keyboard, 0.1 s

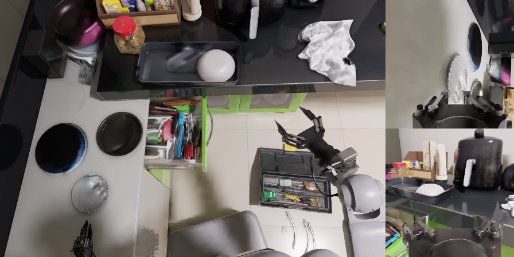R 221 812 347, -45 25 86, 88 -3 47, 88. L -448 952 27, -20 46 87, -10 -89 45, 24. Camera 1004, -9 93 36, 100 10 0

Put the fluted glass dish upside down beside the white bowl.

L> a1 f2 s1 x1
